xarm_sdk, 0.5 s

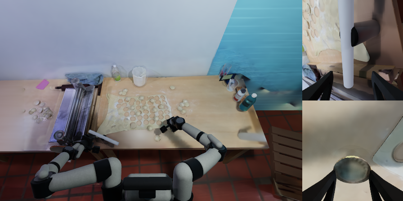R 459 -186 51, 3 -9 -100, 87 49 -2, 46. L 338 393 133, 61 -27 -74, -68 31 -67, 54. Camera -83 -17 1270, 55 0 -84, 0 -100 0
right.set_servo_cartesian([459.1, -186.4, 51.3, -178.9, 5.4, 119.3])
right.set_gripper_position(433)
left.set_servo_cartesian([337.6, 392.5, 133.3, -138.0, 0.4, -114.3])
left.set_gripper_position(510)

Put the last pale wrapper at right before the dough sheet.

right.set_servo_cartesian([405.3, -143.0, 51.8, -179.6, 5.3, 124.6])
right.set_gripper_position(401)
left.set_servo_cartesian([337.7, 392.5, 133.4, -138.0, 0.4, -114.3])
left.set_gripper_position(524)
